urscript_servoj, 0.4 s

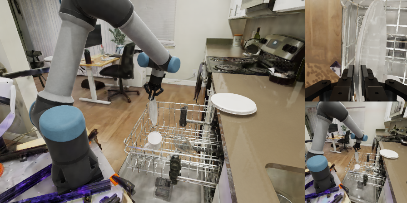R joints -170 -64 102 -121 -80 -34, 524 272 -53, -16 16 -97, 66 -71 -23, 8. Camera -28 -493 375, 53 73 -44, 81 -59 0
servoj([-2.9703, -1.1088, 1.7819, -2.1131, -1.3882, -0.5890])
rq_move(231)

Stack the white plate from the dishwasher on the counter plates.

servoj([-2.9366, -1.1607, 1.8043, -2.1612, -1.4590, -0.5663])
rq_move(254)
